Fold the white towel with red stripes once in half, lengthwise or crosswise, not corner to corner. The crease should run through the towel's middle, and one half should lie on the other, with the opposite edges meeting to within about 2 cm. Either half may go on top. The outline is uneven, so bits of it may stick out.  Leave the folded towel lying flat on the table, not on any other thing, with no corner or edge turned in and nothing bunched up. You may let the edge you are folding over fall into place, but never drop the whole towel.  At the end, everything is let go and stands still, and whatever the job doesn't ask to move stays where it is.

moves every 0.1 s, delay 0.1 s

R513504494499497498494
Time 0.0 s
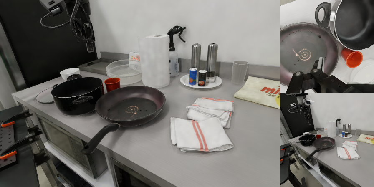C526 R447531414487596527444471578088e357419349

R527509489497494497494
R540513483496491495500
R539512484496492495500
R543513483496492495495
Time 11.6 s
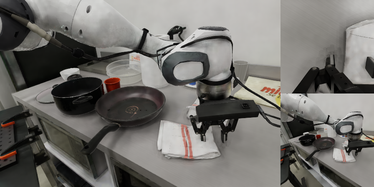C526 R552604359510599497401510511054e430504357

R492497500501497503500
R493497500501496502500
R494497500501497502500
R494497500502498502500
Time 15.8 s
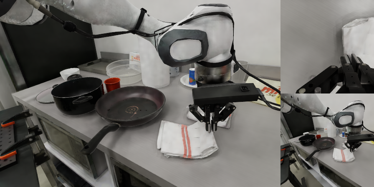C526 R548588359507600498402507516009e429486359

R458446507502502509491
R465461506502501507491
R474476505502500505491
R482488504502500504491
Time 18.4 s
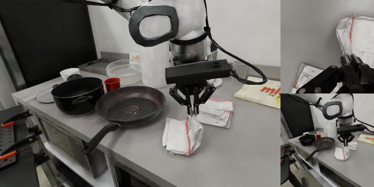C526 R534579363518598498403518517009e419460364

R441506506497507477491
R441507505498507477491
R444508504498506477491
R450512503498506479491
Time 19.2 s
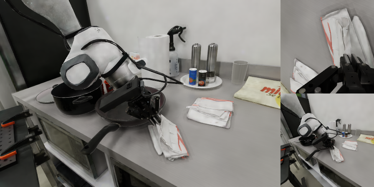C526 R507588366552585491418553522009e410452374

R495513501500503494491
R497511502500502494491
R499511504501502495491
R500511504501502496491
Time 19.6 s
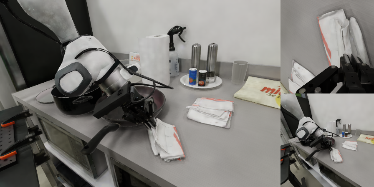C526 R505591366555583490420556522009e411454376

R501511504501502497491
R501510505501502498491
R501510506502501498491
R501510506502501497491
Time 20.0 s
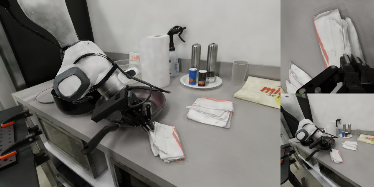C526 R503594365555583489420556522009e412456377

R503508506502501497491
R503506505502501497491
R504504505502501497491
R505503505502502498491
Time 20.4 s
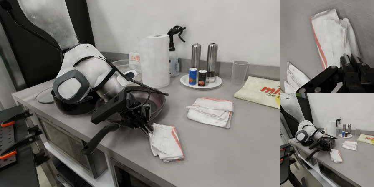C526 R502595366556582489420557522009e413457378

R505502505502502498491
R505502505502502498491
R505502504
R505502504
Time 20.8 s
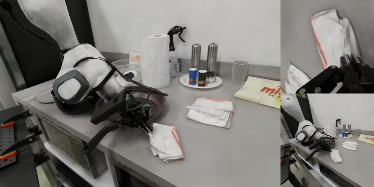C526 R502595366556582490421557524009e413458378

R505502503
R504501502
R502500501
hold
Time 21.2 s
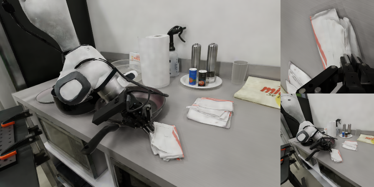C526 R504596367557582490422558524009e414459378

hold
hold
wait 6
R499499499500499500514
hold
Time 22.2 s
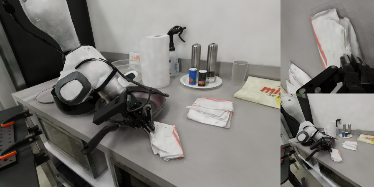C526 R504596367557581490422558524009e414459379

hold
R499500499500499500494
R499500499500500500490
R499500499500500500493
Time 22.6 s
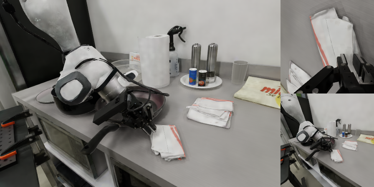C526 R504596367557581490422558524016e414459379

hold
hold
hold
hold
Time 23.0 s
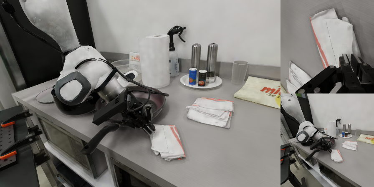C526 R504596367557581490422558524012e414459379

hold
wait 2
R500500500500500500512
R500500500500500500512
R500500500500500500509
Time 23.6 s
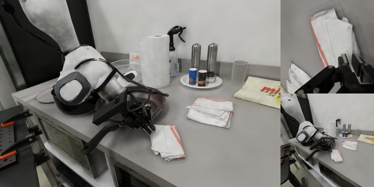C526 R504596367557581490422558524024e414459378

hold
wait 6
R496488501500500500506
R493476501500500500506
R492464501500500503509
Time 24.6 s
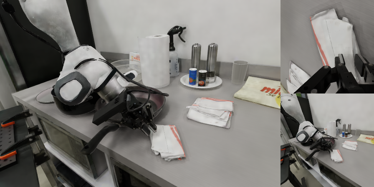C526 R504595367558581490422558524030e412457378

R492455502501500505505
R496451502502499512500
R499449502503499518500
R503447500503498522500
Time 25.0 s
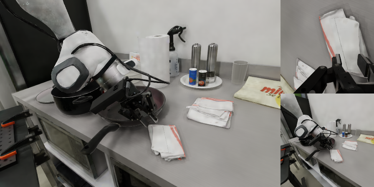C526 R504583366552585491419552526035e406448375

R507445500503498523500
R505460503502497517500
R503476505501497511500
R499494506500497506500
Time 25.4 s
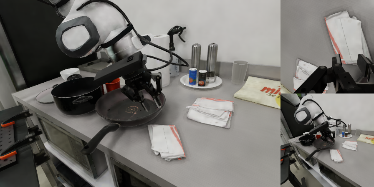C526 R507569365537593494411537528035e398438369

R497504506499498504500
R498506505499498503500
R499505505499498503500
R500503504
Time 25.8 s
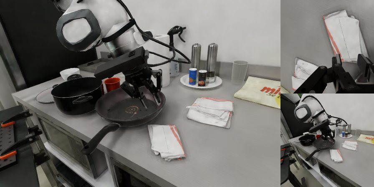C526 R505569366534594494410535527035e397437369

R502501502
R504500501
R503500500
R502500499
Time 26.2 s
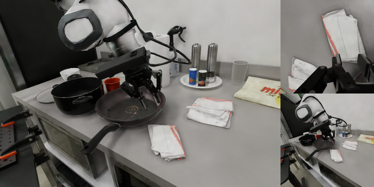C526 R505570367533594494409534526035e397437370

hold
hold
hold
hold
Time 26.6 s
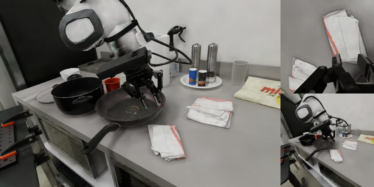C526 R506570366533594494409534526035e398437370

hold
hold
hold
hold
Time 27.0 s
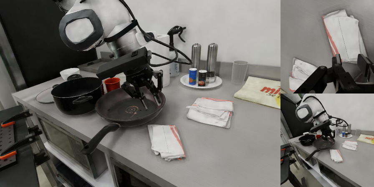C526 R506570366533594494410534526035e398437370

hold
hold
hold
hold
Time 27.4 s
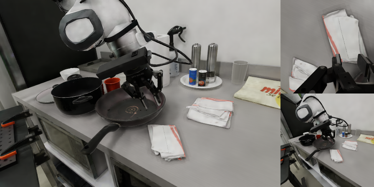C526 R506570366533594494410534526035e398437370

hold
hold
hold
hold
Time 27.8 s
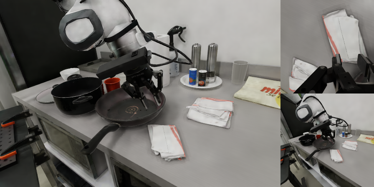C526 R506570366533594494410534526035e398437370

done
